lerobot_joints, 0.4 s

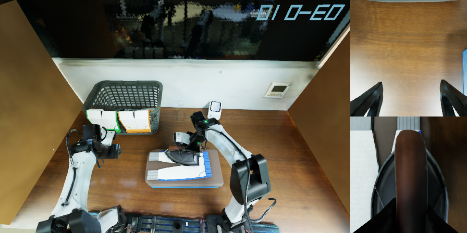R joints 19 99 81 -61 -28 -67, 312 -52 154, 0 49 -87, 100 0 0, 29. L joints 15 71 63 -57 6 15, 281 307 184, 42 0 -91, -1 -100 0, 67. Camera -63 -19 862, 65 2 -76, 1 -100 -2
{"right_j1.pos": 19.4, "right_j2.pos": 99.2, "right_j3.pos": 81.3, "right_j4.pos": -61.4, "right_j5.pos": -27.6, "right_j6.pos": -67.0, "right_grip.pos": 27, "left_j1.pos": 15.1, "left_j2.pos": 71.1, "left_j3.pos": 62.6, "left_j4.pos": -57.1, "left_j5.pos": 6.5, "left_j6.pos": 14.6, "left_grip.pos": 63}

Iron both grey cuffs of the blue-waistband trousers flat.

{"right_j1.pos": 22.5, "right_j2.pos": 101.5, "right_j3.pos": 80.4, "right_j4.pos": -58.7, "right_j5.pos": -27.0, "right_j6.pos": -64.5, "right_grip.pos": 0, "left_j1.pos": 15.1, "left_j2.pos": 71.1, "left_j3.pos": 62.6, "left_j4.pos": -57.1, "left_j5.pos": 6.5, "left_j6.pos": 14.6, "left_grip.pos": 63}
